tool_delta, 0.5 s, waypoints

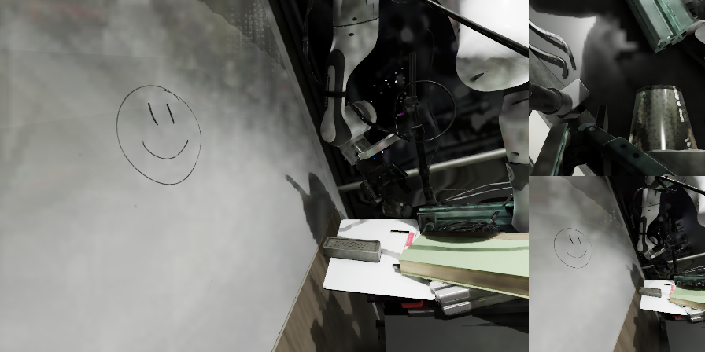R 290 374 778, 22 87 -43, -92 4 -39, 89. Camera 419, -8 18 98, 92 39 0

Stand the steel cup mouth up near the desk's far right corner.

R466513509496577497499
